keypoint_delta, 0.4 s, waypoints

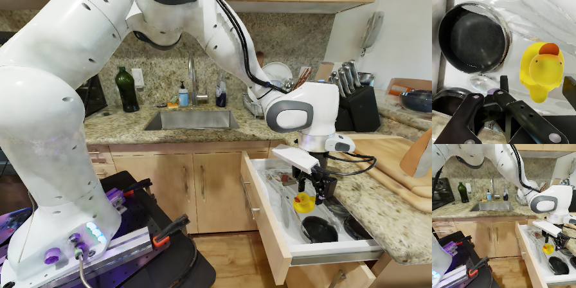R 299 401 410, 11 99 -12, -32 15 94, 66. Camera 346, 0 46 89, 100 0 0

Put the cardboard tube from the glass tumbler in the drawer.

R486361530516504517519493528
